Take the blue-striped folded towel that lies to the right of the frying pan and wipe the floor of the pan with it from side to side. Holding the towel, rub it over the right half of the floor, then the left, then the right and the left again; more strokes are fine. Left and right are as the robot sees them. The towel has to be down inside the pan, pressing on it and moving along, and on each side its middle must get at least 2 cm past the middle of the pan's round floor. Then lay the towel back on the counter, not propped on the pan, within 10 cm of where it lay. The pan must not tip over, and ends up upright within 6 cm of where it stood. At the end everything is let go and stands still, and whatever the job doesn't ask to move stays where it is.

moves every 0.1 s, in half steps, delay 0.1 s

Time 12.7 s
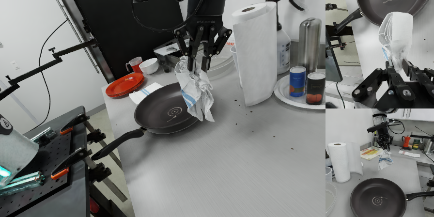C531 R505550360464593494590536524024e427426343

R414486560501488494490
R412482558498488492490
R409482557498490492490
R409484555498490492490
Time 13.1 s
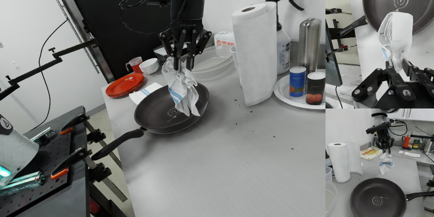C531 R496550371466594492589534531024e423421346

R411486552498490492490
R411488552498490492490
R412488552498492490490
R412490552498492490490
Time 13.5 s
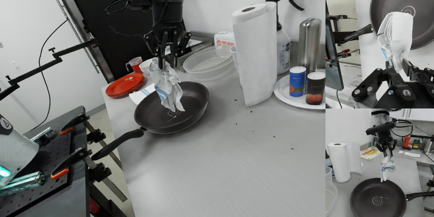C531 R486550381468594490587533537024e417417349

R412490552500490490490
R414492550500490492490
R414494550500490492490
R418508547498492490490
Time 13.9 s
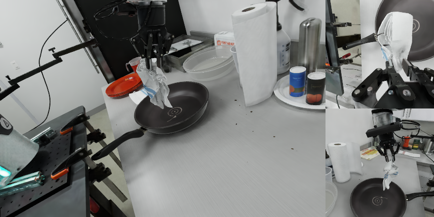C531 R476550389470595489585531542024e413414351

R420522547498492490490
R437522531498494492490
R456542515498494492490
R476560503498494492490
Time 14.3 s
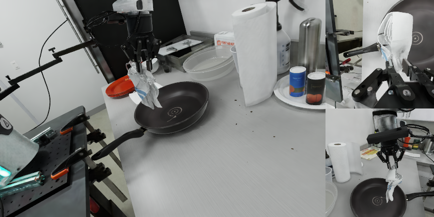C531 R467553398472595488583530546024e411413354

R487582498498494492490
R491570498497496495490
R507572507497494495490
R528570517496494493490
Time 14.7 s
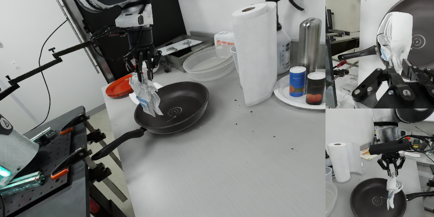C531 R465564398474596488582529549024e416417356

R544574526498492492490
R540558525499494494490
R547556529499496494490
R558556535499498494490
